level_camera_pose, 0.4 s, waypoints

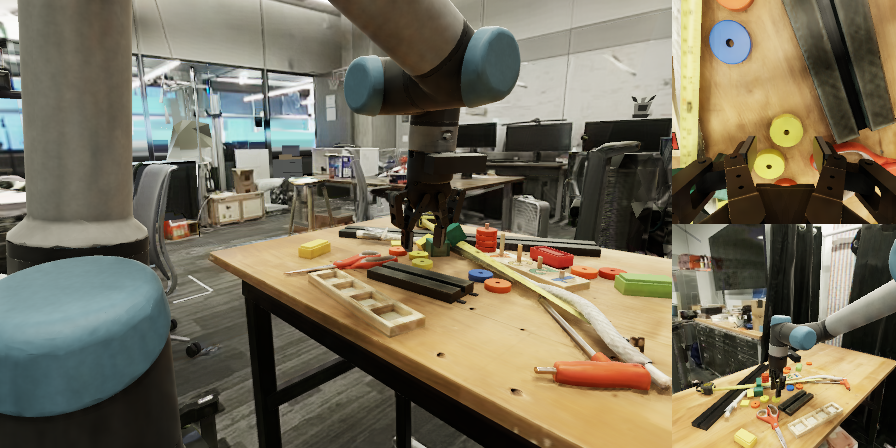R 148 169 646, -4 99 10, -94 0 -33, 51. Camera 218, 0 21 98, 100 2 0
R537542411496599510406500467051

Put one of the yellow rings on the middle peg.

R537549412496599510406500467044
